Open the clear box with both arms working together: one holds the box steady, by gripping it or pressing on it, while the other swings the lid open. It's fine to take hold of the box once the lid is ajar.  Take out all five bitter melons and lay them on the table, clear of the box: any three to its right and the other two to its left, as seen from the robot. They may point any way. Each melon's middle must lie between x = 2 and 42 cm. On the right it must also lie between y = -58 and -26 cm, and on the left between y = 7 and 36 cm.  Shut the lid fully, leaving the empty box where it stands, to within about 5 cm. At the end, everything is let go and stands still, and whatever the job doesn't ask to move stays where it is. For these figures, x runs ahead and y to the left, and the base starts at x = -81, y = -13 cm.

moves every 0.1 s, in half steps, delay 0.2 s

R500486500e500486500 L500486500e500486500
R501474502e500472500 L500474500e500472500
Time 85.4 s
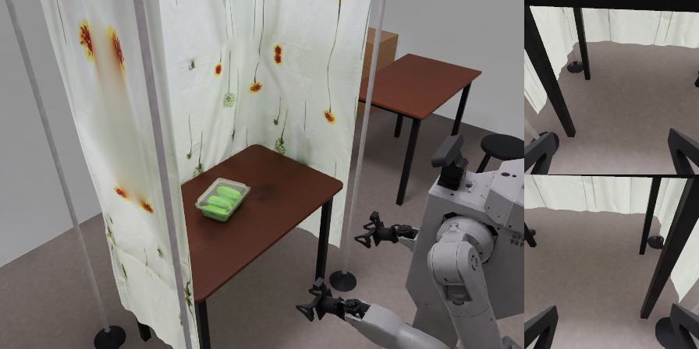C534 R611846642425540552558501582089e736830546 L539843544425536556560500580089e671831455 E500531

R501462502e500460500 L500460500e500460500
R501456502e500454500 L500456500e498454501
R501454502e500454500 L498454501e498454501
R500454500e500454500 L498454501e498454501
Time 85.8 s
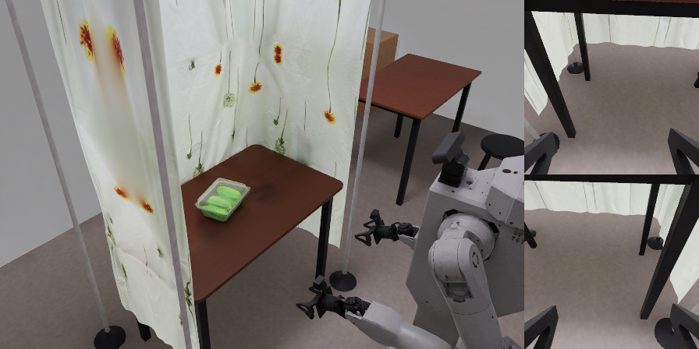C534 R611843642425540552558501582089e736827546 L540839544425536556560500580089e672827455 E500531

R500452500e500454500 L498454501e497454500
R500452500e500454500 L499456498e499454498
R500454500e500452500 L500456500e500454500
R500454500e500452500 L498454501e498454501
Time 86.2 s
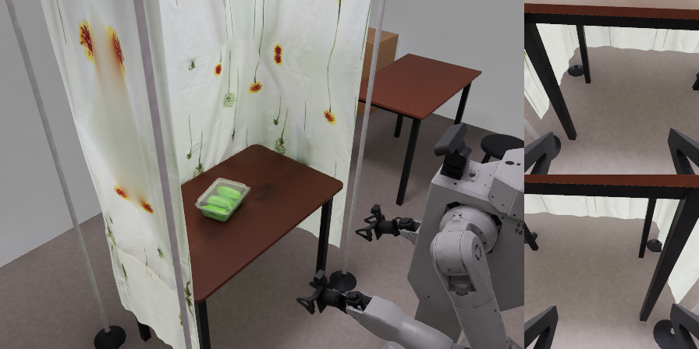C534 R611836642425540552558501582089e736820546 L540832544425536556560500580089e672820455 E500531

R500452500e500452500 L497454500e498454501
R500454500e500454500 L497454500e498454501
R500454500e500454500 L500456500e500454500
R500454500e500454500 L500456500e499454498
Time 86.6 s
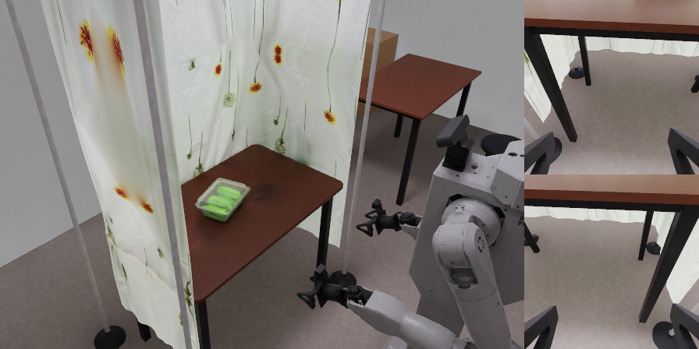C534 R611829642425540552558501582089e736813546 L540825545425536556560500580089e672813455 E500531

R500454500e500454500 L497454500e497454500
R500452500e500452500 L498454501e498454501
R500452500e500452500 L498454501e498454501
R500454500e500454500 L499456498e500454500
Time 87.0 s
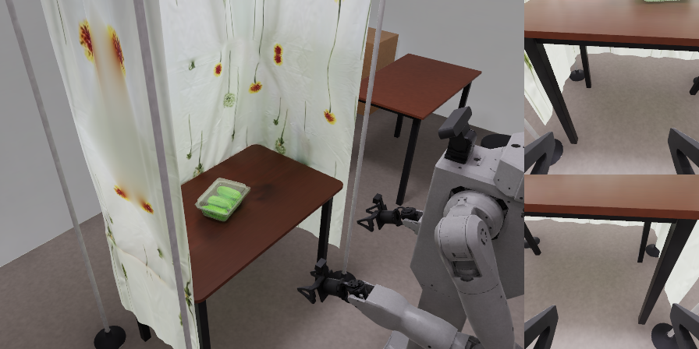C534 R611822642425540552558501582089e736806546 L540818545425536556560499580089e672806455 E500531

R500454500e500454500 L499456498e500454500
R500454500e500454500 L497454500e498454501
R500452500e500452500 L497454500e498454501
R500452500e500452500 L497454500e498454501
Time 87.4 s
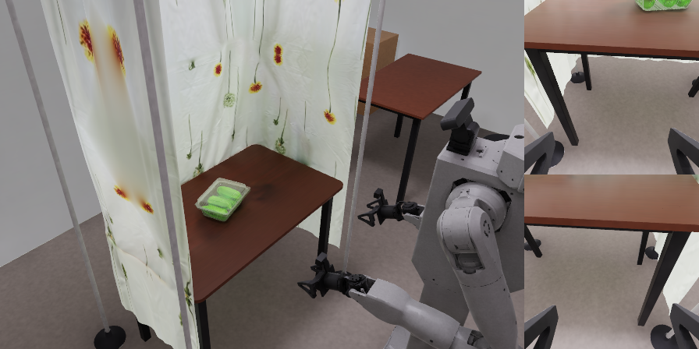C534 R611815642425540552558501582089e736799546 L540811545425536556560499580089e672799455 E500531

R500452500e500454500 L500454500e499454498
R500454500e500454500 L499456498e499454498
R500454500e500454500 L497454500e498454501
R500454500e500452500 L497454500e498454501
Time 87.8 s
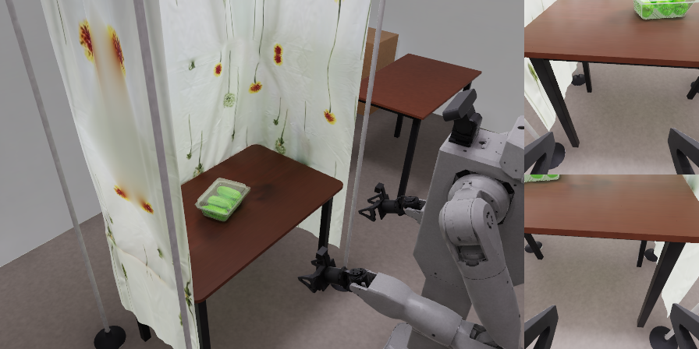C534 R611808642425540552558501582089e736792546 L540804545425536556560499580089e672792455 E500531

R500454500e500454500 L498454501e498454501
R500452500e500454500 L499456498e500454500
R500452500e500454500 L499456498e500454500
R500454500e500452500 L497454500e497454500
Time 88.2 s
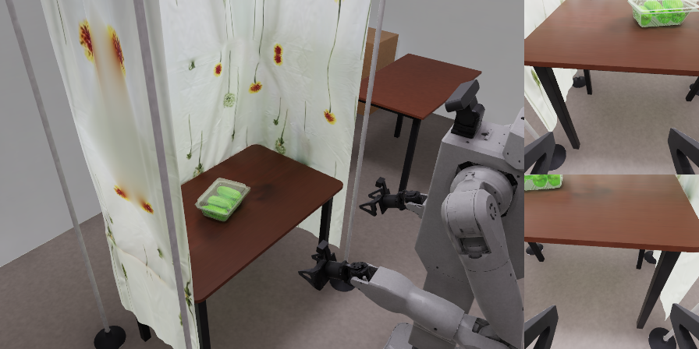C534 R611801642425540552558501582089e736785546 L540797545425536556560499580089e672785455 E500531

R500454500e500452500 L497454500e497454500
R500452500e500452500 L497454500e498454501
R500452500e500454500 L500456500e500454500
R500454500e500454500 L500456500e500454500
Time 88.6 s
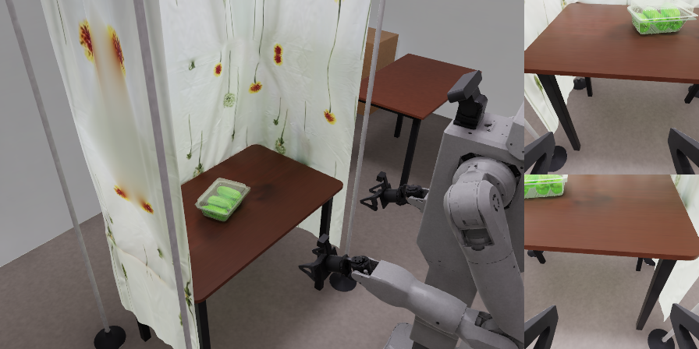C534 R611794642425540552558501582089e736778546 L540790545425536556560499580089e672778455 E500531

R500454500e500454500 L499456498e498454501
R500454500e500454500 L497456500e498454501
R500454500e500454500 L497454500e498454501
R499462498e500462500 L497464500e498462501
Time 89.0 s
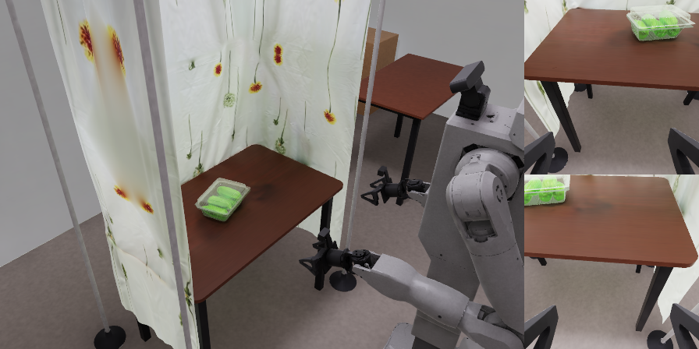C534 R611787642425540552558501582089e736771546 L540783545425536556560499580089e672772455 E500531

R500476500e500476500 L499478498e497476500
R500490500e500486500 L500492500e499488498
R500496500e500490500 L500498500e500490500
R500496500e500490500 Le498492501
